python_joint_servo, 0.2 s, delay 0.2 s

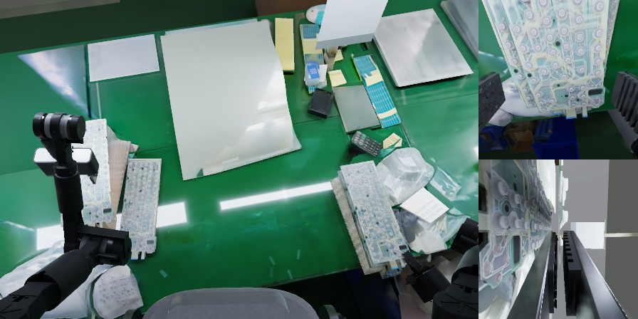R joints -53 52 -72 -78 -77 113 67, 287 -549 126, 87 49 -3, 3 0 100, 5. L joints -124 -98 97 -108 6 145 -4, 487 434 324, -4 2 -100, -2 -100 -2, 80. Camera -20 -5 1454, 44 -2 -90, -3 -100 1
right.servo_j([-0.919, 0.910, -1.260, -1.370, -1.340, 1.968, 1.173])
right.gripper.move(0.005)
left.servo_j([-2.169, -1.707, 1.689, -1.888, 0.111, 2.538, -0.071])
left.gripper.move(0.080)

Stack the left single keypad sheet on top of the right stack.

right.servo_j([-0.900, 0.905, -1.273, -1.396, -1.322, 1.920, 1.192])
right.gripper.move(0.018)
